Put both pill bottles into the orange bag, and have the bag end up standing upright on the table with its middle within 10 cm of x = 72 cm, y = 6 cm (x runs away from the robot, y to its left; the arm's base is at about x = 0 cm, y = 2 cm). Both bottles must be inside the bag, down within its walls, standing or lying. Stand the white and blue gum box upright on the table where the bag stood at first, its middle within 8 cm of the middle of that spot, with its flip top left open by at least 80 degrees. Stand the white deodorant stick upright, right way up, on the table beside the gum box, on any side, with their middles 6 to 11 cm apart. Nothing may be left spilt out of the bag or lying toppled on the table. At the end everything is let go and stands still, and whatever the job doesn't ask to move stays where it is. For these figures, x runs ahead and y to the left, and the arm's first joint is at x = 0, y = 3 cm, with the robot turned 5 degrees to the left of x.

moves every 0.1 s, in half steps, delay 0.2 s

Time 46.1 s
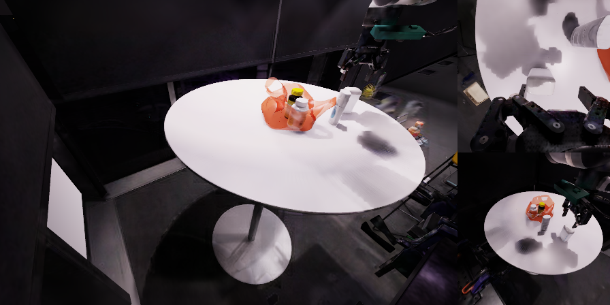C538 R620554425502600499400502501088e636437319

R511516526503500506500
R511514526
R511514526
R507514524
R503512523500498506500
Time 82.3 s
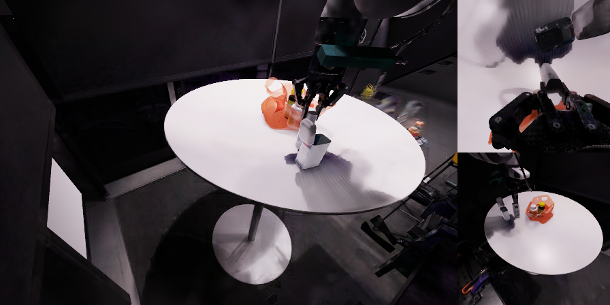C538 R558560365499600499400499503029e622424295

R489498508501506499526
R490498507501504499519
R494498506501502499509
hold
hold
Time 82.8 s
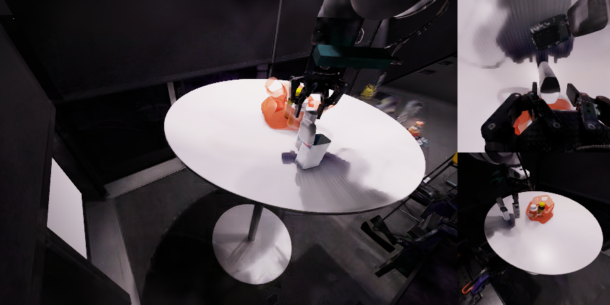C538 R557560366500600500400499505055e621424296

R504498499
R504498499
R504498499
R504498499
R504498499
R503498497
R503498497
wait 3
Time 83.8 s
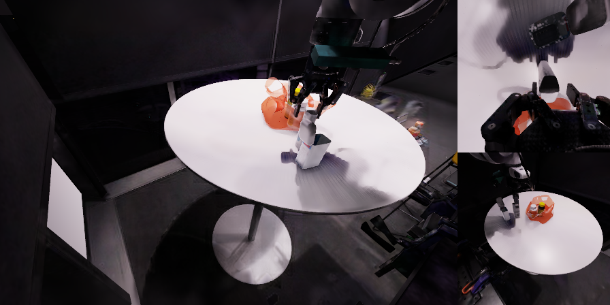C538 R556560366500600500400500506055e622424296

hold
R501464499
R501430499
R501400499500500500533
R500384497499500501533
R500380494499500501531
R500382492499500504522
R497420489497500506512
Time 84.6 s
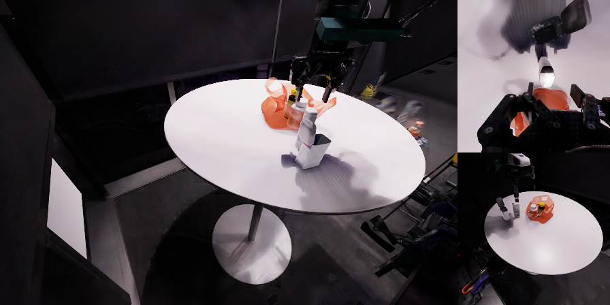C538 R557547367502600501400502506071e624421291

R496456487497500506500
R494488486494498506500
R493502487494498506500
R492506489494498506500
R492506489494498506500
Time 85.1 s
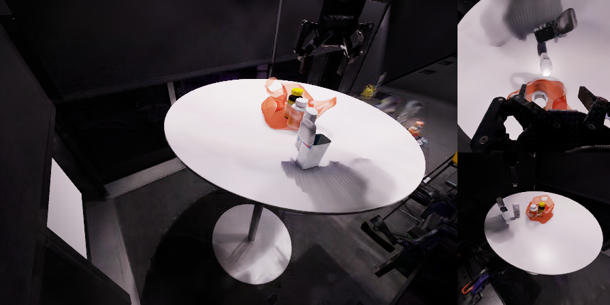C538 R558534367503600502400502507088e628417285

R494506491496498504500
R497506494
R499504499
R500502500
hold
